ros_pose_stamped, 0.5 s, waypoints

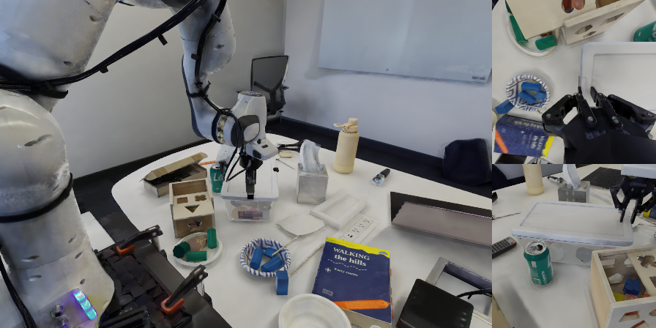R 562 87 133, 4 7 -100, 75 66 7, 26. Camera -19 -477 639, 63 64 -44, 70 -71 -1
pose: {position: {x: 0.5625, y: 0.0867, z: 0.1327}, orientation: {x: 0.412, y: 0.910, z: 0.038, w: 0.003}}
gripper: {position: 0.0265}

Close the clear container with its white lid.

pose: {position: {x: 0.5623, y: 0.0869, z: 0.1349}, orientation: {x: 0.412, y: 0.910, z: 0.039, w: 0.003}}
gripper: {position: 0.0479}
